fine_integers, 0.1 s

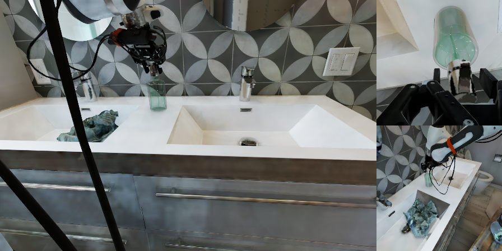R 633 137 160, 37 0 -93, -2 100 0, 56. Camera 14 -273 272, 82 37 -44, 39 -92 -4
63268,13687,16016,-254,27589,-11,5602

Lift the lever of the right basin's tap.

60762,12785,22148,-437,27504,81,5601
